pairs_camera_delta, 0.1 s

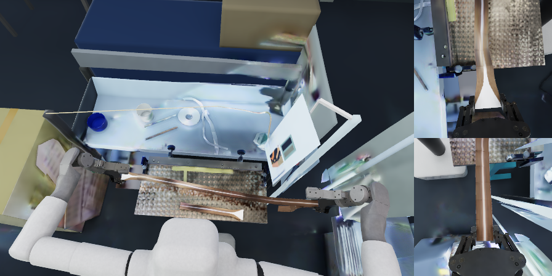R 469 286 1041, -29 35 89, 12 -91 40, 32. L -405 183 1166, 40 38 84, -8 92 -38, 48. Camera 1229, 1 -46 -89

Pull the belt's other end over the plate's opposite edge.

R: position x=-8 y=+5 z=+20 rotation rx=-0.2 ry=-0.6 rz=-0.1 grip=-11 | L: position x=-15 y=+4 z=+6 rotation rx=-0.8 ry=-1.6 rz=+0.4 grip=-12
